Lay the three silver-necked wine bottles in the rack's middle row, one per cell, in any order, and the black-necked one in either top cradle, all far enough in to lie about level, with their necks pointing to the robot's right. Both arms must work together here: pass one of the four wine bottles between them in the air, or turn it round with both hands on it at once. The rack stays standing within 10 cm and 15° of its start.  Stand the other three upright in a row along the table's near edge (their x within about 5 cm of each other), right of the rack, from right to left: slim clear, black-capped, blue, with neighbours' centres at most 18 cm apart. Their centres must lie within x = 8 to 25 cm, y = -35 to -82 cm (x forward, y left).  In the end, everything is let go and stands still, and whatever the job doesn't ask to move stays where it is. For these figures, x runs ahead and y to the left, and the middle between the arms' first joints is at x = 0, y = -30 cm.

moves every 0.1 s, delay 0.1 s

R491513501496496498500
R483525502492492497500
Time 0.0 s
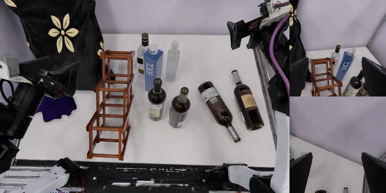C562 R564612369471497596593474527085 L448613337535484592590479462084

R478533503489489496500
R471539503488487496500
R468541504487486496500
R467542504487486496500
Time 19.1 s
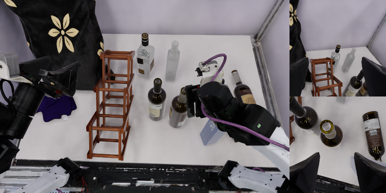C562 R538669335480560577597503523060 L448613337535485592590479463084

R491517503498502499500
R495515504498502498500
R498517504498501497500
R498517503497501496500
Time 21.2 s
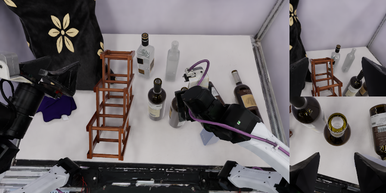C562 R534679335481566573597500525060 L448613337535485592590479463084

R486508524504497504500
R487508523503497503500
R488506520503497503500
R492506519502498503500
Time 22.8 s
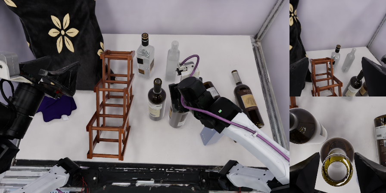C562 R531690348481566573597500525060 L448613337535485592590479463084

R501497501
R501497501
R501497501
R501497501500502501460
R501497501500501501460
R501497501500501501460
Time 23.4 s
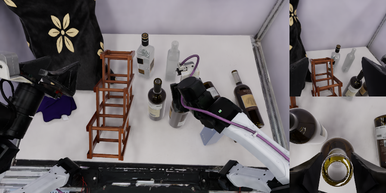C562 R531690348481565573597501525041 L448613337535485592590479463084

R501499500500501500468
R501499500500501500468
R501499500500501500468
hold
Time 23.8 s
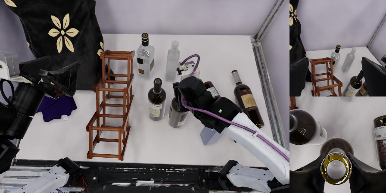C562 R531690348481565574597501524033 L448613337535485592590479463084

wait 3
R502484501502501502490 L500499500
R503469502504501504490 L500498500501500500500
R503466503505501504490 L500498500
R502452505508500507490 L502495499505502503500
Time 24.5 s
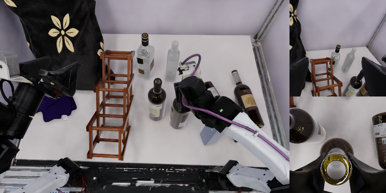C562 R533689347483567572597500523033 L448613337535485592590479463084

R498442507510499510490 L504493498508503505500
R498440507511499511490 L505492497510504506500
R497437501507497515490 L506497496515504510500
R497440493503496518490 L507501495520505514500
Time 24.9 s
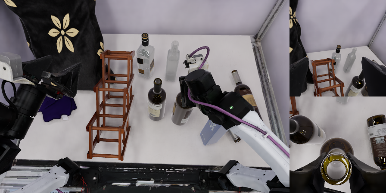C562 R535678348482564575598503521033 L449613337537483591590484460084

R496439486499494522490 L508508494523505517500
R492439481497494525490 L509508493525505519500
R489453485499493521490 L506499494521504514500
R485454485498493522490 L506498494522504514500
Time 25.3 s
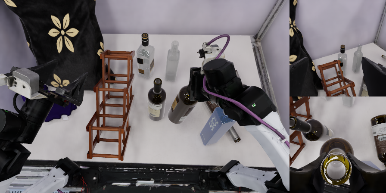C562 R537663344471563572596521520033 L452622336546476586589508455084

R483453486498493523490 L506500494523504515500
R482443490498493527490 L508511494525504517500
R479435493500494531490 L511514492526505519500
R476433498501493533490 L512513491527505519500
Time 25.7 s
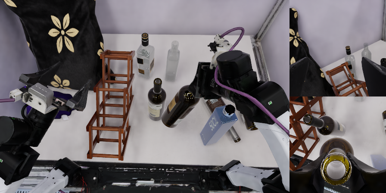C562 R536656341463564568592534518033 L453627336551470581586525455084

R473434501501493533490 L512510490528505519500
R471435505502492533490 L511511489528504518500
R470434508503492533490 L511512489528504518500
R471435514504492533490 L511513489529504518500
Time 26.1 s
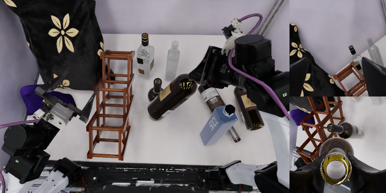C562 R534643344451557566583555514033 L457635335560464571577549459084

R472435519505492532490 L511513489529503518500
R470440526505492531490 L511513490529503518500
R466444531506492530490 L512513489528503517500
R469450523508491525490 L508505490523502513500
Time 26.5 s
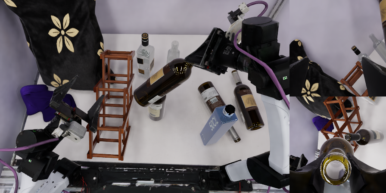C562 R529635355441549564568573507033 L460644333571461559564572472084

R466453518509491523490 L506503493519501510500
R466454512510491521490 L504499495517501508500
R466452509511491521490 L503502498514500507500
R467453508511491520490 L503505500511499506500
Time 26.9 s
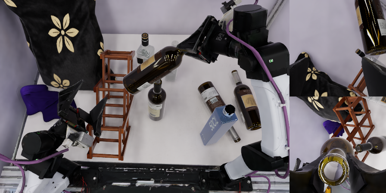C562 R525635362438546563562579503033 L462646332575459553557580481084

R469454503512490519490 L503504500509500505500
R471454497512489517490 L504505504505500503500
R474454493513489516490 L504506507501500502500
R475455492512489515490 L504507510
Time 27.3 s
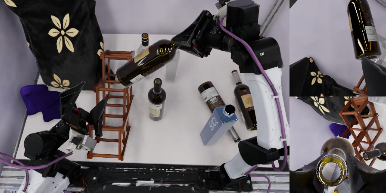C562 R521635367435543563556583501033 L463647332576458549554583487084

R475456492512489514490 L504508510498499501500
R476457492512490514490 L504508510498499501500
R477457492512490514490 L503508510497499501500
R478457490513490514490 L502507509
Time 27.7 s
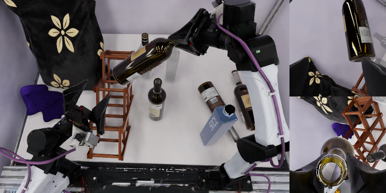C562 R519635369434542562555584501033 L464649335577460550553584486084

R480457490513490513490 L500505507
R481459490513490513490 L499503505
R482460489512490512490 L499501503
R483461489512491512490 L499502503
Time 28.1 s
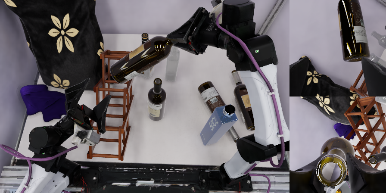C562 R518634369433541562553585502033 L465650336577462551552584484084

R483461488512491511490 L500502503
R483462488512491511490 L499502503
R484463489512491511490 L499503503
R488466491511492510490 L499502503
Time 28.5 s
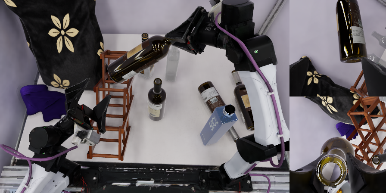C562 R516632368431538561551586504033 L465650336577461551552584485084

R493470493510495508490 L499501502
R498476496509497505490
R500482497508499503490
R502486497506500501490
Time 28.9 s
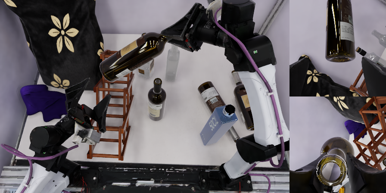C562 R513627367425530558544589511033 L465651337576462552553584485084

R503490498504501500490
R503495498
R503500500
R502505501
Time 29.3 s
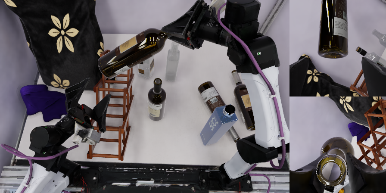C562 R513622366424526560542589516033 L465651337576461552553584485084

R501507503
R501507503
R501507503
R501507503
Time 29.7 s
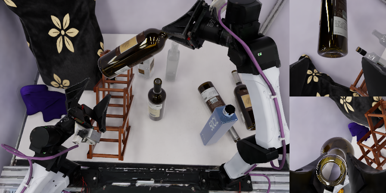C562 R513622366424525560543589517033 L465651337576461552553584485084

R501506503
R501506503
R501505503
R500504503
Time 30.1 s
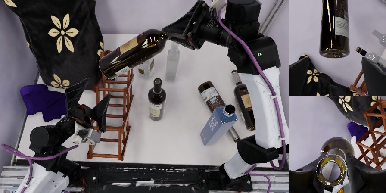C562 R513623366424527560544589516033 L465651337576461552553584485084

R500503503
R500502502
R499502502
R499502502
R499502502
R499502502
R499502502
R499502502
R499502502
R499502502
R499502502
R499502501
R499502502 L502495502502502499500
R499502501 L505491504504504498500
R500501501 L507492511504504498500
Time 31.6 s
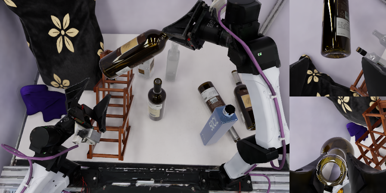C562 R514624366425527560544588515033 L465650337577460551553584486084

R500501501 L507496516503503499500
R500501501 L506495519502500499500
L505491518503497499500
L507486516503497498500
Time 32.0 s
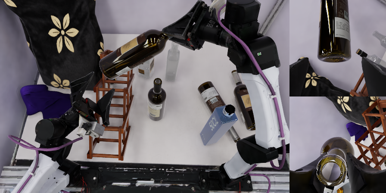C562 R514624366425528560544588515033 L468651343577461550552584484084

L507481515504497498500
L508476513505498497500
R500498500 L507476513505497497500
L508478513505498497500
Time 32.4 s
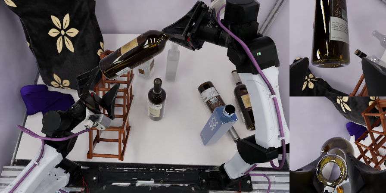C562 R514624367425528560545588514033 L472651348578463551551584483084

R500498500 L508480513504498498500
R499498499 L508481513503498498500
R499498499 L509481513503498498500
R499498499 L509482513503499498500
